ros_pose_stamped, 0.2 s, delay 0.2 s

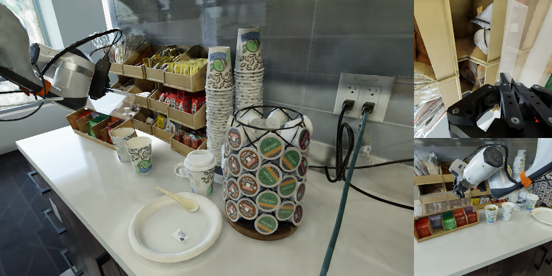R 870 223 225, 86 2 -51, -50 19 -84, 4. Camera 38 -473 453, 86 29 -42, 30 -95 -4
pose: {position: {x: 0.8701, y: 0.2228, z: 0.2247}, orientation: {x: -0.557, y: 0.666, z: -0.311, w: 0.386}}
gripper: {position: 0.0040}

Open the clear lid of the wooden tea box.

pose: {position: {x: 0.8789, y: 0.2192, z: 0.2181}, orientation: {x: -0.558, y: 0.666, z: -0.312, w: 0.386}}
gripper: {position: 0.0004}
